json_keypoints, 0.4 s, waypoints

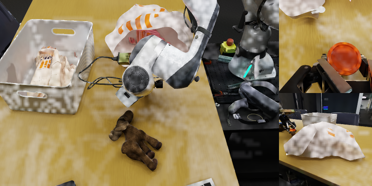R 487 243 48, -10 -66 -75, -99 9 5, 52. Camera 510 928 764, 0 -67 -74, -100 0 0
{"arm": {"points": [498.9, 322.0, 137.9, 522.8, 239.7, 46.7, 451.6, 246.1, 50.2]}}

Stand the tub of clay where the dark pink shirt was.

{"arm": {"points": [507.8, 325.7, 125.4, 516.3, 243.9, 36.6, 485.4, 246.7, 36.5]}}
